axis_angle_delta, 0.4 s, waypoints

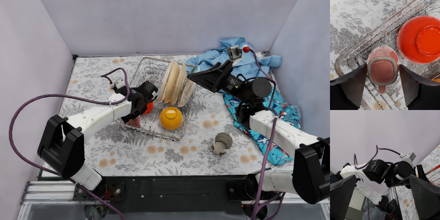R 291 -57 364, 39 86 33, 67 -2 -74, 91. L 307 189 112, 51 43 -75, 63 -77 0, 56. Camera -128 22 849, 52 2 -86, 0 -100 -2

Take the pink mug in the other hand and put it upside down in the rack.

right position: -0.1 -0.7 0.9; rotation: -0.03 0.02 -1.00 0.9; gripper: 9.1
left position: 0.0 -0.1 0.0; rotation: -0.95 0.24 0.18 0.3; gripper: 6.9
